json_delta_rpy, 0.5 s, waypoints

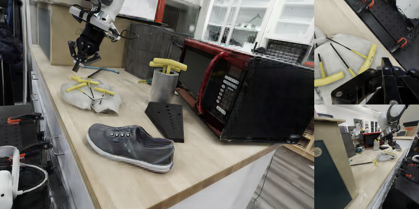R 330 34 120, -46 -15 -88, -70 67 25, 0. Camera 144 -657 307, 61 70 -38, 79 -59 18

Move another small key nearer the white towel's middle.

{"arm": {"position": {"x": 1.5, "y": 42.6, "z": 12.1}, "rotation": {"roll": 9.6, "pitch": -20.3, "yaw": 32.8}}}
